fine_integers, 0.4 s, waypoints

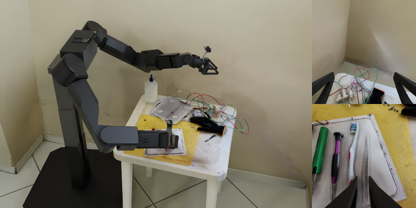R 476 -167 36, 13 65 -75, 99 -10 8, 18. L 693 167 303, 94 -9 -33, 0 -97 26, 99. Camera 550 -1547 1232, -9 82 -56, 99 11 0
47598,-16735,3631,-19116,-17747,-7903,1793,69330,16670,30262,23941,2212,16698,9939

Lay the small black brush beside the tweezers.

57076,-12170,5868,-22612,-13539,-8777,2300,69319,16675,30253,23936,2222,16714,9940
